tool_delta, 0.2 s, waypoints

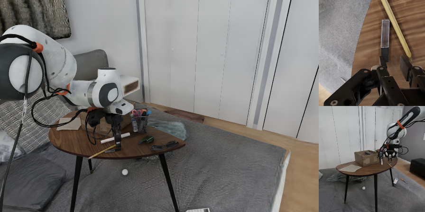R -191 551 834, 3 100 0, -29 1 96, 29. Camera 584, 0 40 91, 100 1 0

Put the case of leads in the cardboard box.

R507492514500504499501
